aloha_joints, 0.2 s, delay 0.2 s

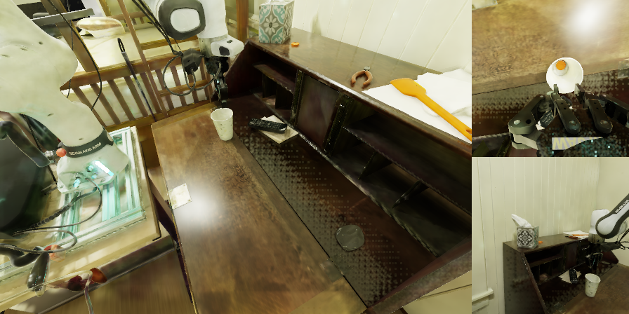R joints -23 -3 19 -146 1 145 9, 450 -33 164, 0 -1 -100, 21 98 -1, 36. Camera 238 -633 526, 25 65 -72, 89 -45 -8
[-0.393, -0.057, 0.326, -2.555, 0.010, 2.529, 0.151, 0.41]

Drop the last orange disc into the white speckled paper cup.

[-0.353, -0.124, 0.293, -2.376, 0.140, 2.308, -0.131, 0.60]
